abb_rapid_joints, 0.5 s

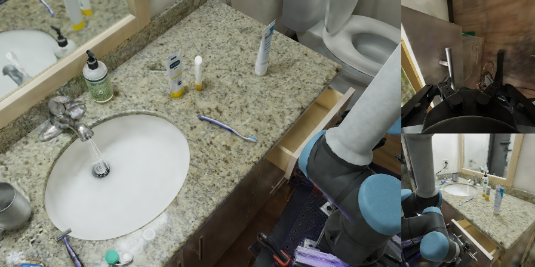R joints -292 -69 146 -148 -64 -21, 128 -338 -112, 52 10 -85, -85 12 -51, 85. Camera 144 503 921, 31 -48 -82, -84 -54 0
MoveAbsJ [-291.7,-69.4,145.5,-147.6,-63.8,-20.9], vmax, fine, tool0;
g_MoveTo 85.0;

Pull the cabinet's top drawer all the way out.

MoveAbsJ [-292.5,-69.5,145.6,-147.2,-64.1,-21.8], vmax, fine, tool0;
